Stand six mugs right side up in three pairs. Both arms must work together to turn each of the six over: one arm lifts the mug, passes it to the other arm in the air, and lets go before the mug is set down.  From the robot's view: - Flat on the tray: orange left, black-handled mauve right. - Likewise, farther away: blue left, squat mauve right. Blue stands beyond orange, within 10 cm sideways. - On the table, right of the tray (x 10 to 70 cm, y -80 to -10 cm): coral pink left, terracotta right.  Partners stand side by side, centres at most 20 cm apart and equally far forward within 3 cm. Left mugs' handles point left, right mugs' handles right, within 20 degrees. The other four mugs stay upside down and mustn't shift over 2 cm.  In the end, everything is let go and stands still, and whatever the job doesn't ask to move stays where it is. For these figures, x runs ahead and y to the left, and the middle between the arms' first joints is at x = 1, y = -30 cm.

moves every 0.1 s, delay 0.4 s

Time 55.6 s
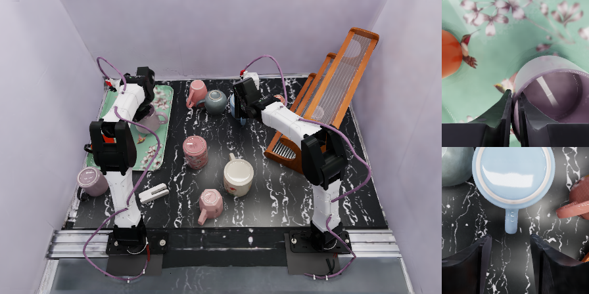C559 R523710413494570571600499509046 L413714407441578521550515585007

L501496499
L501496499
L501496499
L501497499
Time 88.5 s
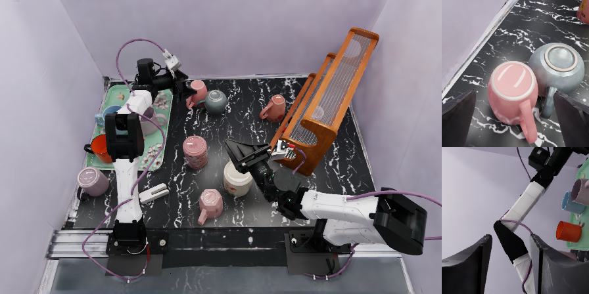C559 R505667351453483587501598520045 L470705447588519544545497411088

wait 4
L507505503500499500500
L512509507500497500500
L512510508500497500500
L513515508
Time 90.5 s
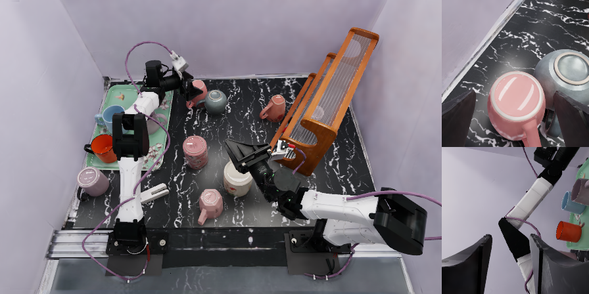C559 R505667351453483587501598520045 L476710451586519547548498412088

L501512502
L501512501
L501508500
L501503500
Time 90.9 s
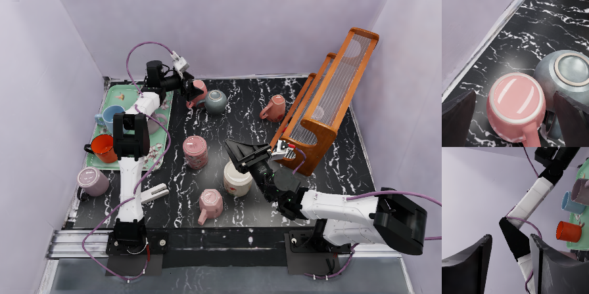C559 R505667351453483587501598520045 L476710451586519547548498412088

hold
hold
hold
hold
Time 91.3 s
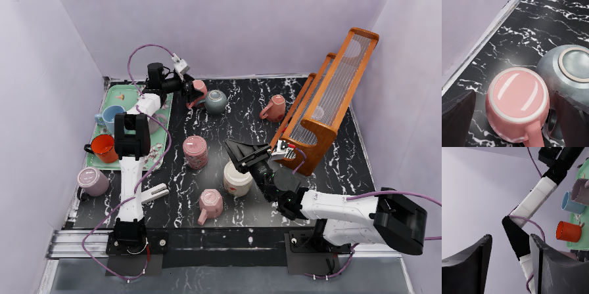C559 R505667351453483587501598520045 L476713451586519547548497412088

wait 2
L500500499500500500472
L500500499500500500472
L500500499500500500479
L500500499500500500492
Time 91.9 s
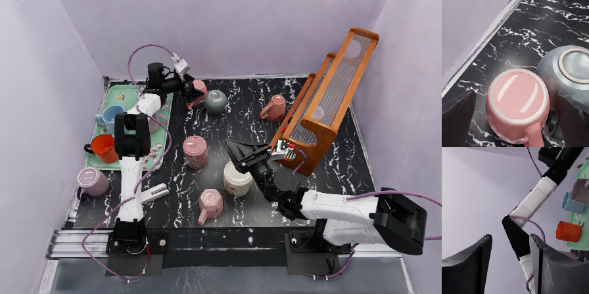C559 R505667351453483587501598520045 L476713451586519547548498412088

L500500499500500500491
L500500499500500500491
L494500501
L488500503
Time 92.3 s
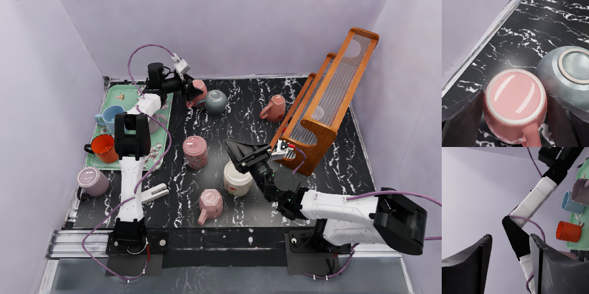C559 R505667351453483587501598520045 L476713451586519547548497412069

L483500505
L481500506
L475500507
L471500508
L469500508
L470500508
L476500506
L481500503
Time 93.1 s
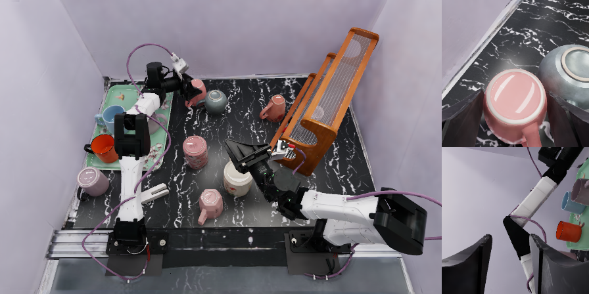C559 R505667351453483587501598520045 L473713453586519547548497412069

L487500501
L491500500
L492500500500502500521
L492500500500501500521
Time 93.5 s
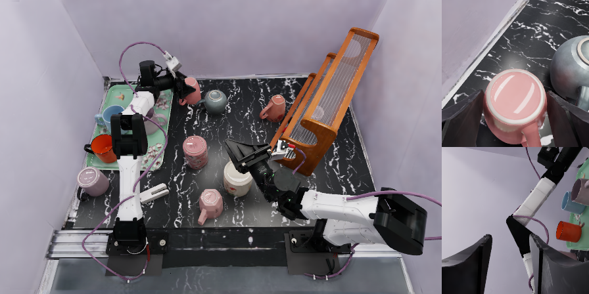C559 R505667351453483587501598520045 L467713455586519548549497413069

L492500500500501500518
L491501500
L492501500
L494501500
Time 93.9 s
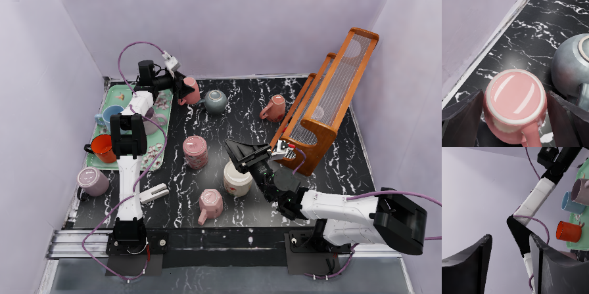C559 R505667351453483587501598520045 L467713455586519548549497413088

L498503499
L495491495
L490479491
L486468487498495502500
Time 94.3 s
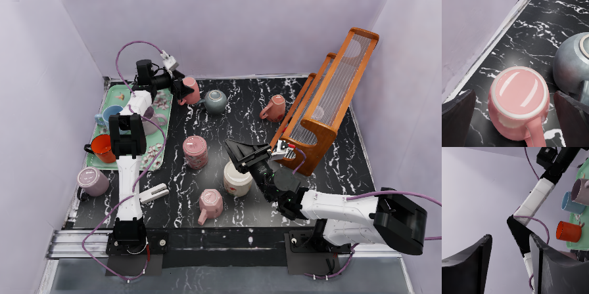C559 R505667351453483587501598520045 L464712455586519548549498413088

L484456485497489505500
L489449484497483509500
L495443488498479512500
L501455494500481511500
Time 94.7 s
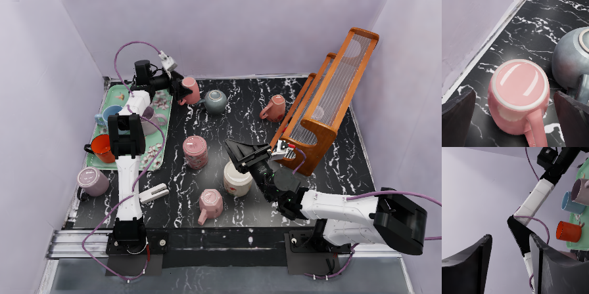C559 R505667351453483587501598520045 L463714454586521546548495413088

L505475498500485508500
L509496498498489506500
L507508498496490504500
L505505499497491503500
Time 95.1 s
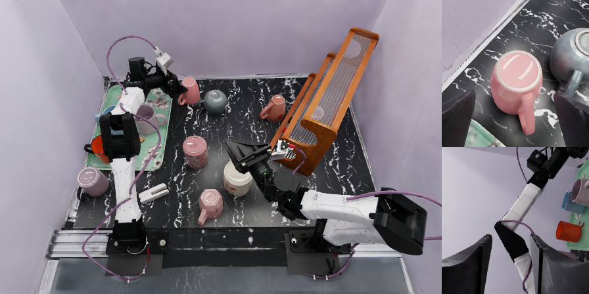C559 R505667351453483587501598520045 L458703451576529557561496421088

L505499500498491503500
L505494501500493502500
L506492499500494501500
L506491498500496501500
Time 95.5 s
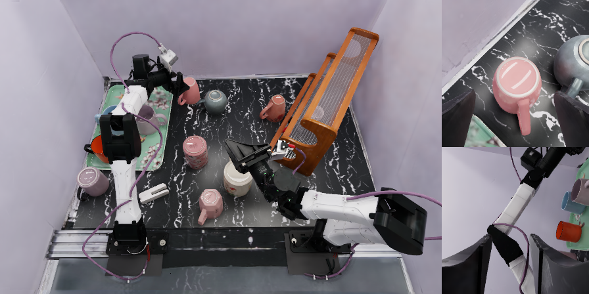C559 R505667351453483587501598520045 L460706451571535561566497425088

L505490498501496500500
L505490498501497500500
L505489498501497500500
L505487498
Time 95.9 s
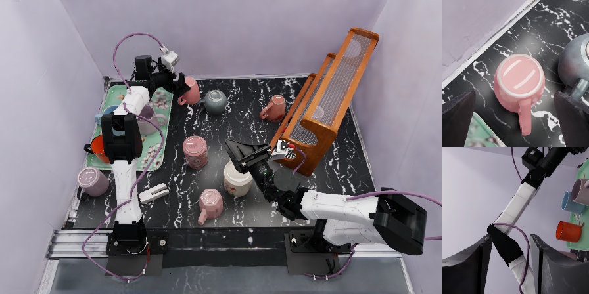C559 R505667351453483587501598520045 L460707451568537563569497428088

L504483499503498500500
L501481501504499500500
L499483502505499500500
L498489502503500500500
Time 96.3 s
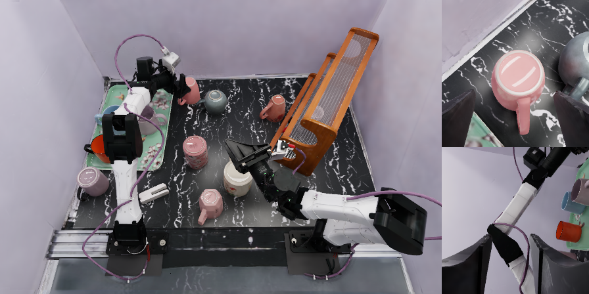C559 R505667351453483587501598520045 L461709451567539564570495429088

L498497502
L499504500
L500506500
L501506500
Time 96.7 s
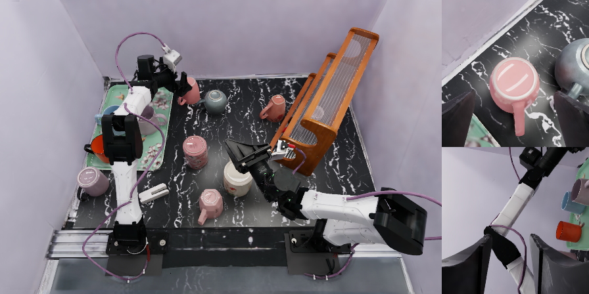C559 R505667351453483587501598520045 L462703451566536566571498430088

L501506500
L501505500
L501505500
L501505500
L501505500
L500505500
L500505500
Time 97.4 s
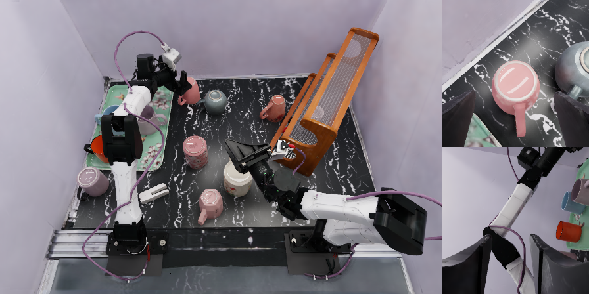C559 R505667351453483587501598520045 L462703451566536566571498430088

L501505500
L505519505
L509530509
L509532510
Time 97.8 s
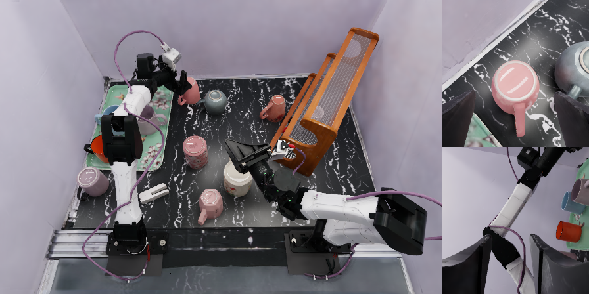C559 R505667351453483587501598520045 L462703451566537566571498430088

L510532511
L510522511
L509513513505500499500
L507508513505499500500
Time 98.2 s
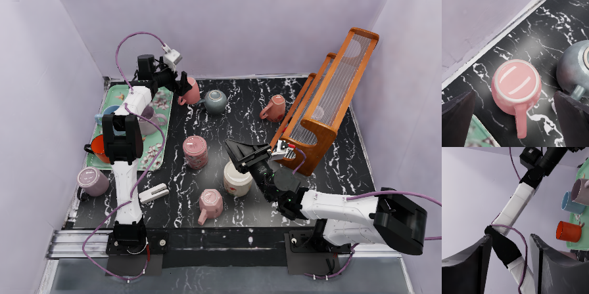C559 R505667351453483587501598520045 L462709452566538565571497430088

L504505512505499500500
L503505510503498500500
L503505509503498500500
L504506509503498500500
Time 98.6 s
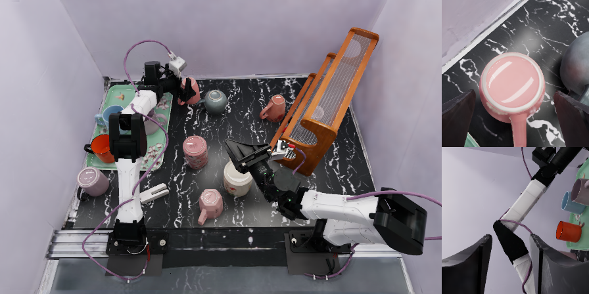C559 R505667351453483587501598520045 L465717453567539563570496428088

L504508509502498500500
L504509509502498500500
L502507508502497500500
L501505507502497500500
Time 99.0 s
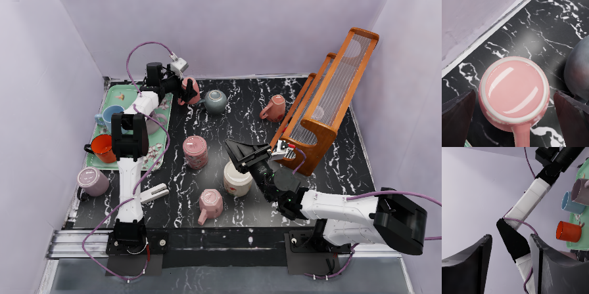C559 R505667351453483587501598520045 L466719455568538563569497428088

L500501506502497500500
L499501506502497500500
L499501505502497500500
L499501505501497500500
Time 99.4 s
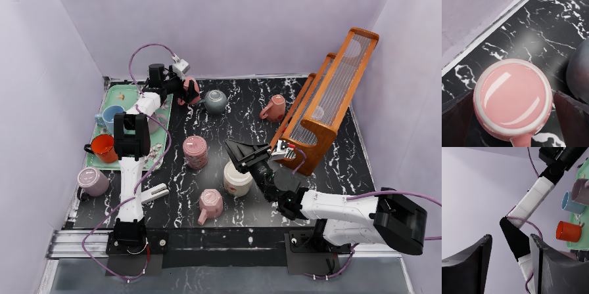C559 R505667351453483587501598520045 L468721456568538563569497428088

L499502504
L500503502
L500502501
hold
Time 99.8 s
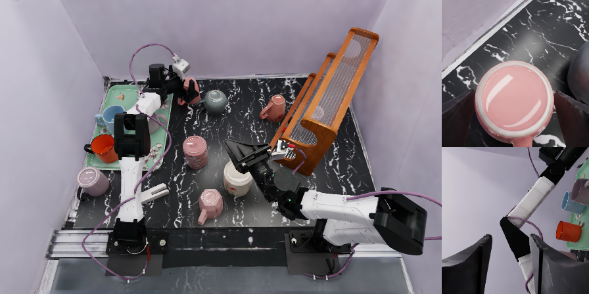C559 R505667351453483587501598520045 L468720456567537564570498428088

hold
hold
L500499500500501500460
L500499500501501500460
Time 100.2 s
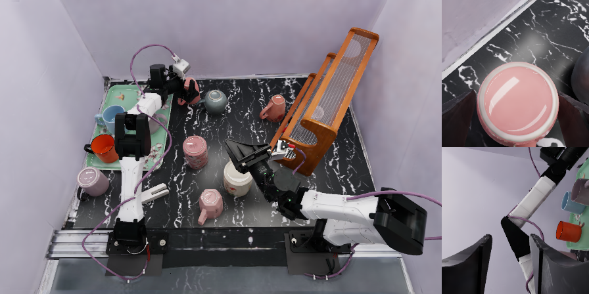C559 R505667351453483587501598520045 L468721457566537565571498430088

L500499500501500500460
L500499500501501500460
L500499500501501500460
R499500504501501497513 L500485500
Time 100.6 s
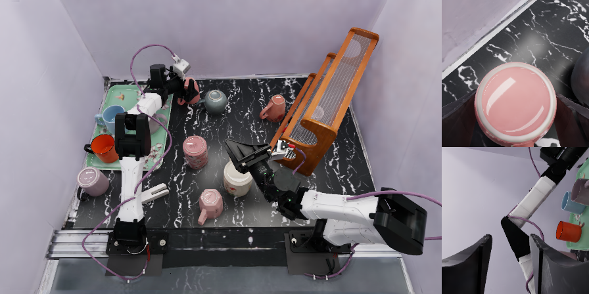C559 R505667351453483587501598520045 L468722457566537565571497430078

R498500509502502494513 L500471500
R497500511502502493510 L496457499499501499490
R496498513503502492500 L491444499498501498490
R493496511503501492500 L489435499499502497490
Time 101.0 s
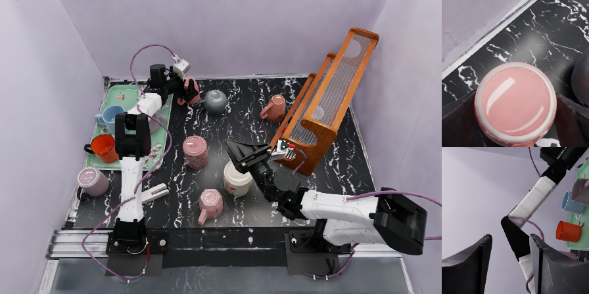C559 R505667351453483587501598520048 L468722457566537565571497430078

R491495512504501491500 L489434491494501493490
R490495512504501490500 L488439481487499489490
R491495510504500491500 L489458480486499489490
R492496512504501491500 L494464474482498487490
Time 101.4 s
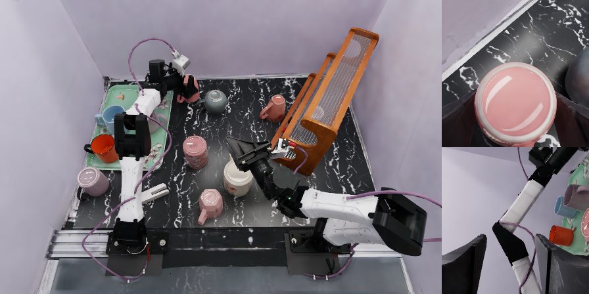C559 R505669355455485588508598520057 L468713457566540564571495430078

R493496513504501490500 L500463470481497485490
R492497517505502489500 L505458467480496483490
R492497518505502489500 L508451467480495481490
R493498519506502489500 L509442468482494480490
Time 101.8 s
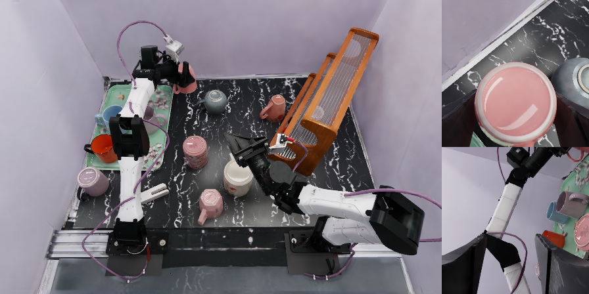C559 R505668358456487589515596522057 L465701455567541562572483433078

R494498520506502489500 L511433469484494480490
R494496514506501492500 L509431476492496484490
R494492508505499495500 L507432481499499488490
R494491509505499495500 L510433481499498487490
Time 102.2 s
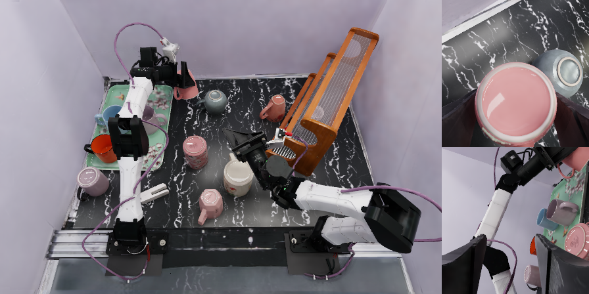C559 R504670363459489590525594523058 L466705448568549554573457446078

R495490514506501495500 L513434478495496485490
R496492520507502493500 L517435475490494482490
R496495522508503492500 L519439473487494481490
R497494523509502492500 L521446472485493480490
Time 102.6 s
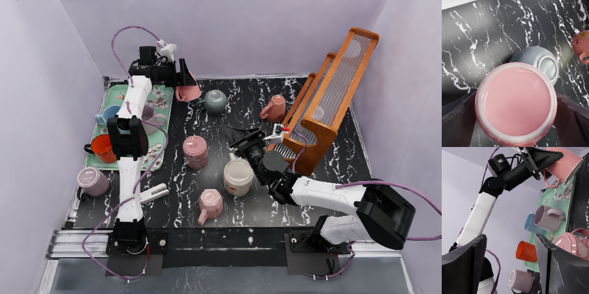C559 R504672366459490591533591525058 L468701445569550552571444458078

R497491523510502493500 L524452472483494479490
R497488523511502493500 L525457472483493479490
R497487522511502493500 L525454476485493479490
R497488522511501493500 L523452477486492479490
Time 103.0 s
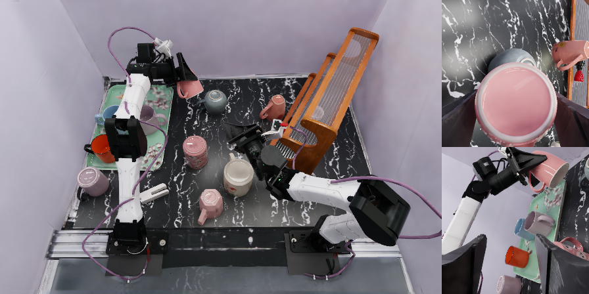C559 R505674373462492592542587525058 L470694442570548553567430474078

R498488523511501493500 L521448479487492479490
R498489524511501493500 L520447479487493479490
R498490523511501493500 L518448478487493479490
R498491523511501493500 L517450475486495479490
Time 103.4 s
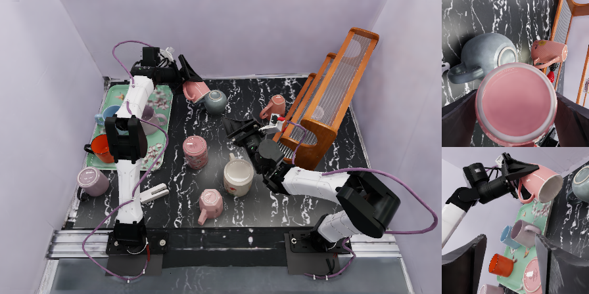C559 R506676380465490593550582528058 L476696437572550548557418500078

R498492522510500492500 L516453472484496480490
R499492523510500492500 L513455470484499480490
R499493523510499492500 L511457468483500480490
R497492523510498492500 L507460465483503481490
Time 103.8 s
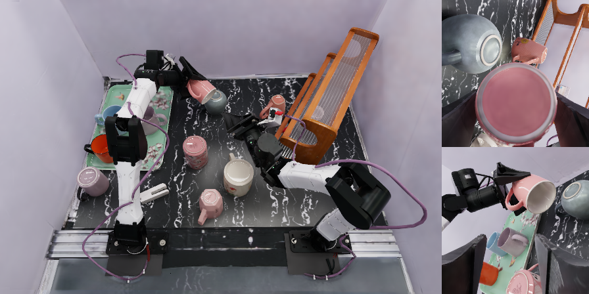C559 R507678387467489594558576530058 L480695433573550546544413523078

R495493521510498493500 L504461465485504483490
R493491518510497494500 L502461467488506485490
R493488511509497497500 L501461471492505488490
R491486509508498498500 L499462473494505488490
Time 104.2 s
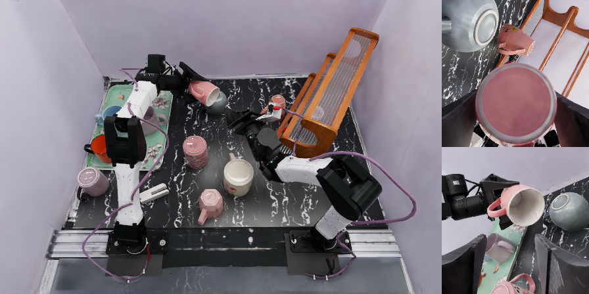C559 R509681394467488594566569532058 L483695428578549540531416544078

R490484508507498500500 L497463475494504489490
R489484510506498501500 L496464474494504489490
R489487510506498501500 L495463476494503489490
R489490510505498500500 L494464475494503489490
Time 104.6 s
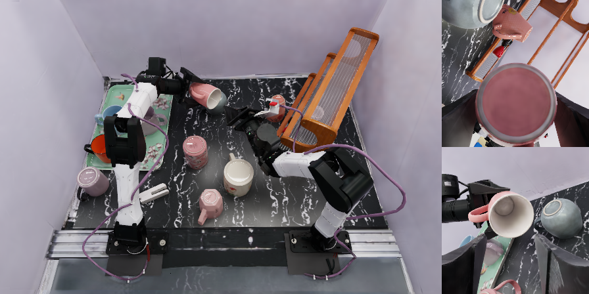C559 R508683398466487593569563534058 L484695423582547532525420554078

R490490510505499500500 L494464476494503489490
R492489508505499501500 L495463479496503490490
R494488505505499501500 L496462481499503492490
R495489504505499501500 L496462482500503493490
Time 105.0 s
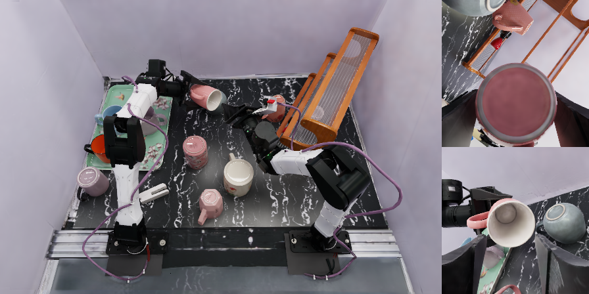C559 R506682400465486593569563536058 L484695421584546528522423559078

R496488503505499501500 L496462483501503493490
R496488503505499501500 L496462483501503493490
R496488503504499501500 L496462484502503493490
R496489503504499501500 L497464485502503494490
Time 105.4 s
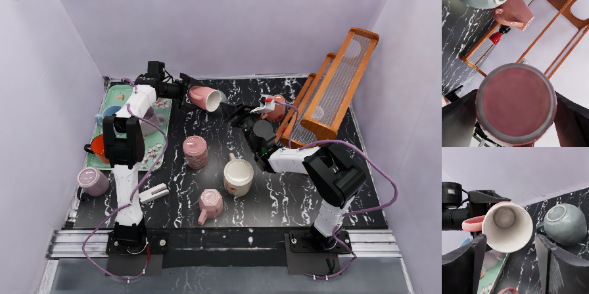C559 R506683401465486593569562536058 L484695420585545527521425562078

R497492502503499501500 L498470488502502495490
R499497501 L500482492502502496490
L501495496
L501505500
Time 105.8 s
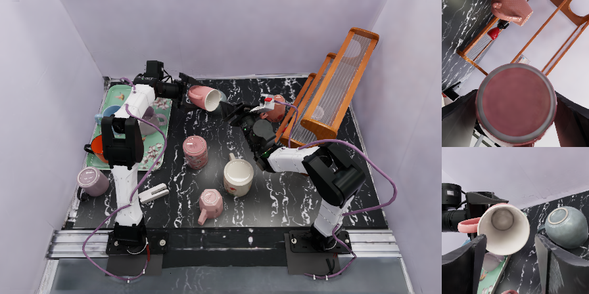C559 R505680402465483592569562538058 L483690418587543526519424562078

L501509503
L500508504
L500508504
L500507504
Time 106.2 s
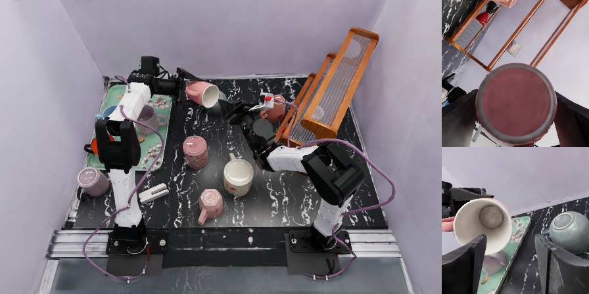C559 R504679402464481591568562539058 L483684415589539525517422561078

L500507504
L500507504
L500507503
L500507503
L500507503
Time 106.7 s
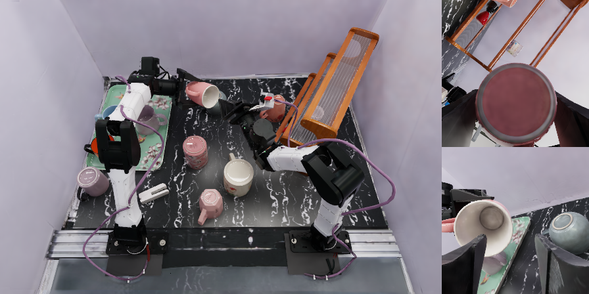C559 R504679402464481591568562539058 L483684415589538525517422560078

L500507502
L500506502
L500503501
hold
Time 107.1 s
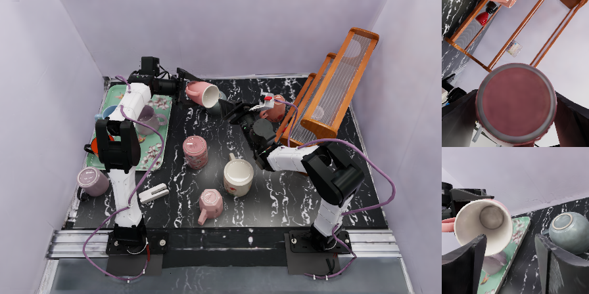C559 R504679402464481591568562539058 L483684415589538525517422560078

hold
hold
R490502509
R482503517
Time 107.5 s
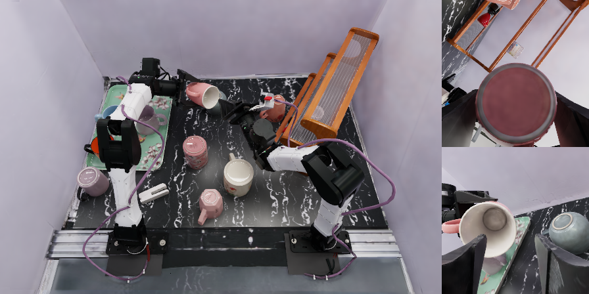C559 R504679402464481591568562539058 L483685416589539525517422561078

R481503519
R481505519500500500500
R485504515
R485502515
R486501513501500500500
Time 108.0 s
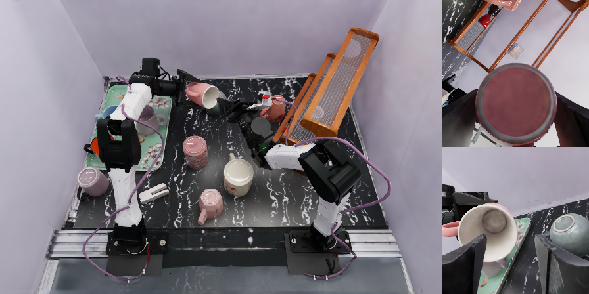C559 R501680406464481591568562540058 L483686416589539525517423561078

R490501509
R492501507
R492500506
R491500507
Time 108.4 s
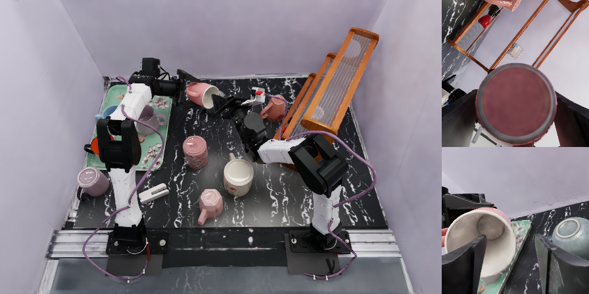C559 R497682411464481591568562540058 L483686416589539525517423561078

R491500508
R491502508
R493502506
R494501503
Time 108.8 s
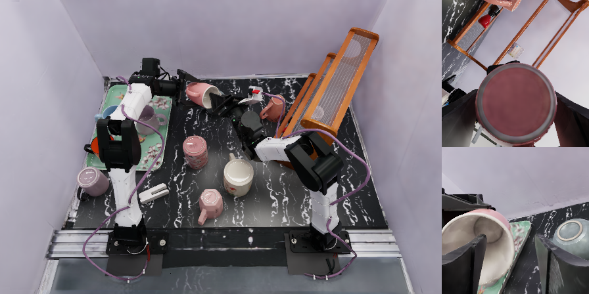C559 R496683413464481591568562540058 L483686416589539525517423561078

R496500501
R496498501
R497498501
R497498501
